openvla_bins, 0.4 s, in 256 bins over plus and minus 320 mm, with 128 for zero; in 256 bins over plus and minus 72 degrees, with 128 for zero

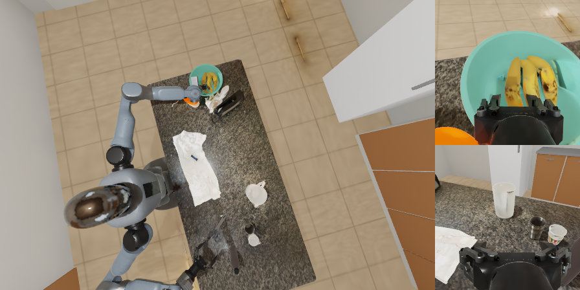R -35 613 1013, 63 -45 63, 64 76 -9, 103. L -119 -472 1339, 11 -46 88, 99 -1 -13, 53. Camera 1329, 0 -13 -99

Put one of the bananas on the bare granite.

128 128 128 128 128 128 255 126 123 131 129 129 133 128
